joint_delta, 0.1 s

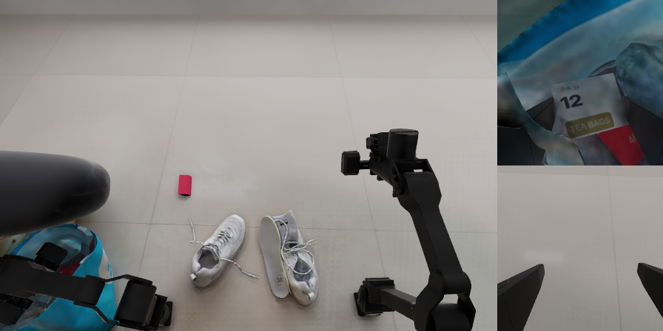R joints -1 71 74 -43 -1 -1, 358 -313 285, 77 0 -64, 0 -100 0, 86. L joints 77 73 61 -51 3 10, 76 607 165, 15 44 -88, 92 -39 -4, 56. Camera -87 34 954, 54 -1 -84, -4 -100 -2

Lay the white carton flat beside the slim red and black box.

L506424529435499506494
